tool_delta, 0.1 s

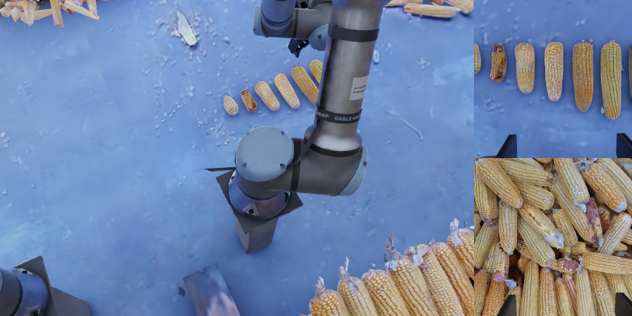R -385 567 -236, 20 89 -42, -90 -1 -45, 87. L 230 1063 915, -1 99 14, 90 -5 43, 88. Camera 1410, 0 90 44, 100 0 0

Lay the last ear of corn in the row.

done
